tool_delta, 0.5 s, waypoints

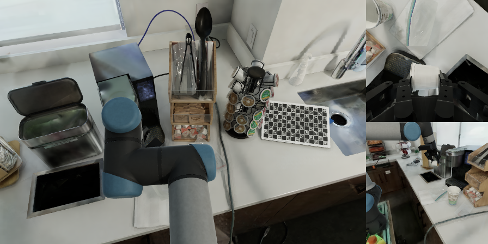R -158 643 362, -11 96 25, -67 11 -73, 36. Camera 912, 0 80 59, 100 1 0

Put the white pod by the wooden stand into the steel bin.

R318616492503502533464
